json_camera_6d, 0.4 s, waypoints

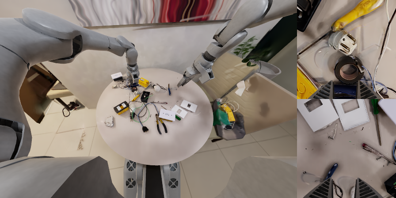R 241 -105 618, -21 41 89, -88 31 -35, 33. L -137 -145 798, -10 41 91, -94 27 -22, 33. Base. Head 0 51. Camera 625, -1 -63 -78
{"right": {"position": [0.241, -0.105, 0.618], "rotation": [0.416, 0.860, -0.294, -0.884, 0.308, -0.352], "gripper": 0.033}, "left": {"position": [-0.137, -0.145, 0.798], "rotation": [0.337, 0.870, -0.360, -0.937, 0.271, -0.223], "gripper": 0.033}, "base": [0.000, 0.000, 0.000], "head": [0.000, 0.891]}

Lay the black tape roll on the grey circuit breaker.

{"right": {"position": [0.241, -0.104, 0.619], "rotation": [0.419, 0.858, -0.298, -0.883, 0.308, -0.353], "gripper": 0.035}, "left": {"position": [-0.118, -0.144, 0.807], "rotation": [0.337, 0.870, -0.360, -0.937, 0.271, -0.223], "gripper": 0.034}, "base": [0.000, 0.000, -0.001], "head": [0.000, 0.888]}
